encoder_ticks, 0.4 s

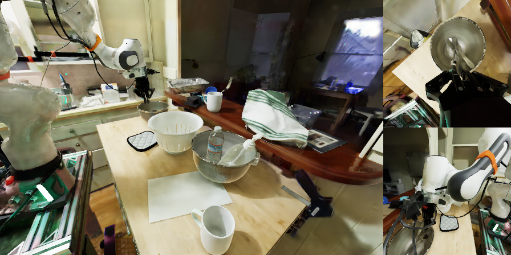R joints 67 4 -27 -131 4 147 158, 441 371 168, 14 15 -98, 86 -52 5, 16. Camera 282 -588 473, 40 79 -46, 90 -43 3
2811,2098,1739,560,2094,3716,3841,16

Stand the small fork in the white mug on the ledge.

2822,2124,1738,576,2081,3736,3862,15
